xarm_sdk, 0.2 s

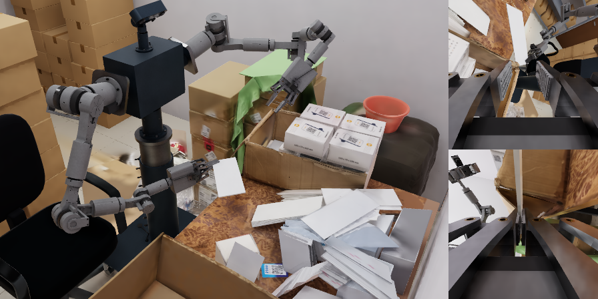R 282 -3 106, 41 91 6, 17 -1 -99, 2. L 434 170 333, -32 -66 -68, -70 -32 64, 34. Camera 1065 -1094 1091, -46 68 -56, 83 56 0
right.set_servo_cartesian([282.5, -2.6, 106.1, -86.6, -9.2, -25.0])
right.set_gripper_position(17)
left.set_servo_cartesian([434.0, 170.4, 332.7, 137.0, -21.2, -47.2])
left.set_gripper_position(362)

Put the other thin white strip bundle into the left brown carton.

right.set_servo_cartesian([283.7, 14.2, 169.6, -79.6, -18.0, -19.2])
right.set_gripper_position(0)
left.set_servo_cartesian([440.0, 146.6, 347.0, 124.6, -21.0, -37.7])
left.set_gripper_position(385)
